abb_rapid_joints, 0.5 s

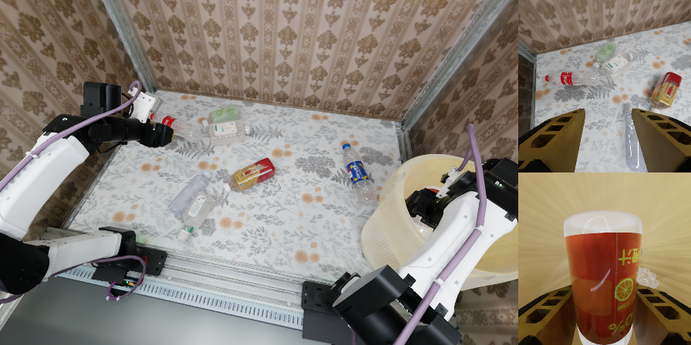R joints -42 68 70 -71 -6 -13, 202 -452 206, 32 -16 -94, -44 -90 0, 55. L joints -3 64 60 -41 13 11, 322 271 235, 69 -21 -69, -27 -96 2, 61. Camera -92 -100 751, 53 10 -84, 19 -98 0
T_ROB_R: MoveAbsJ [-42.0,68.3,69.7,-70.9,-5.6,-12.8], vmax, fine, tool0;
T_ROB_R: g_MoveTo 54.8;
T_ROB_L: MoveAbsJ [-2.8,63.8,60.4,-40.7,12.7,10.8], vmax, fine, tool0;
T_ROB_L: g_MoveTo 60.9;

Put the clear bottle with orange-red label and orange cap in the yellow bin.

T_ROB_R: MoveAbsJ [-35.6,66.9,52.4,-54.8,6.1,-6.2], vmax, fine, tool0;
T_ROB_R: g_MoveTo 14.2;
T_ROB_L: MoveAbsJ [-2.5,63.3,60.6,-38.6,11.9,10.7], vmax, fine, tool0;
T_ROB_L: g_MoveTo 61.2;
